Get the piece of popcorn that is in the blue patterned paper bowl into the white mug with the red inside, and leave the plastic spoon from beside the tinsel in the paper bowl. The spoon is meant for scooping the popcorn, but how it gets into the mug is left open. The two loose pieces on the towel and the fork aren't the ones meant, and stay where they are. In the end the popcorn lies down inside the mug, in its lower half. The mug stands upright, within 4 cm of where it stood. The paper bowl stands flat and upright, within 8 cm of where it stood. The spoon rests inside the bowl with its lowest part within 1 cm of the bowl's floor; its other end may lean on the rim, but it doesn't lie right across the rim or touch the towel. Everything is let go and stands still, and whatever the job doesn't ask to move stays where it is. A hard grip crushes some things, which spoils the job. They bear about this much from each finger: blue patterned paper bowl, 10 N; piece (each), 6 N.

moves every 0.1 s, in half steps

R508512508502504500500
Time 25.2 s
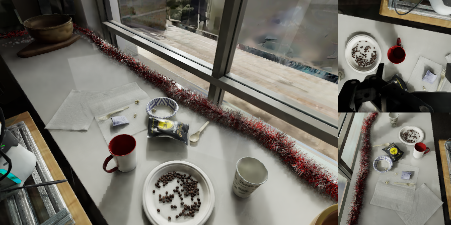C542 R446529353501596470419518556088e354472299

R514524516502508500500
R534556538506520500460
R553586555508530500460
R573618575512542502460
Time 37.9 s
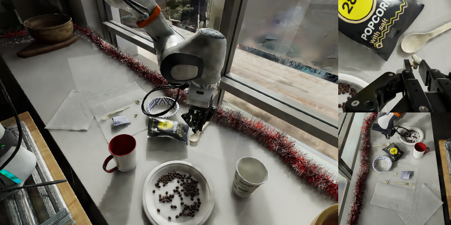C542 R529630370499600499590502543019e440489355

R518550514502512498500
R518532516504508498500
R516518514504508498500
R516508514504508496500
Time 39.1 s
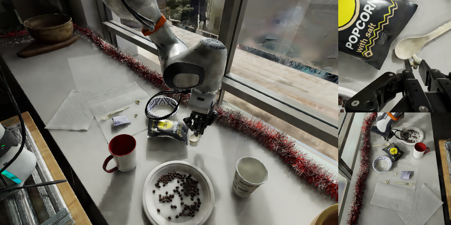C542 R531635372500600500592500539019e444493356

hold
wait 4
R496504502
R494508504
R492518506
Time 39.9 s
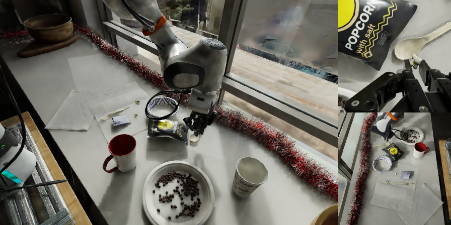C542 R531636373499600500592500539019e444494356

R490528508
R488536506
R490540506
R492534502
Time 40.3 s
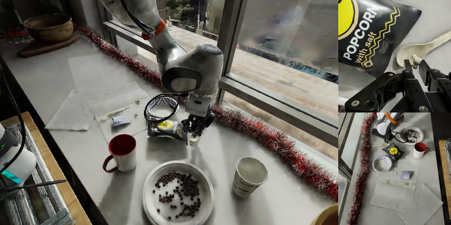C542 R530640374499600500592501539019e445496357

R496526500
R500516500
R502510500
R504506500
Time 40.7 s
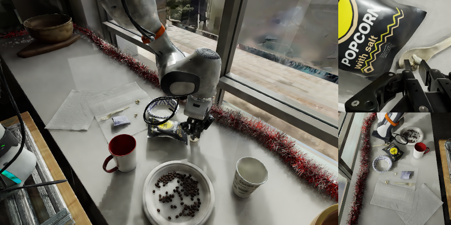C542 R529643374499600500592501539019e446497358

R504504500
R502502500500500500509
R502502500500500500509
R502502500500500500507
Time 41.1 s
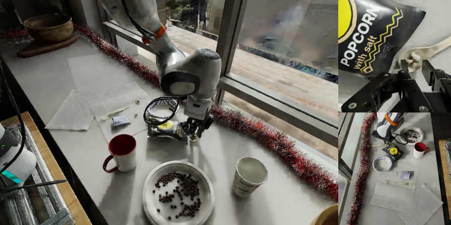C542 R529643374499600500592501539028e446497358

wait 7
R500494500
R500490500
R500482500500510500500
R498474502498520500500
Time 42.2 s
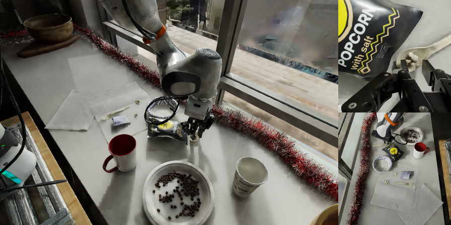C542 R530643374500600500593500537028e446498359

R498468504496548500500
R496464508494570500500
R492466512492596502512
R490470518490614504512
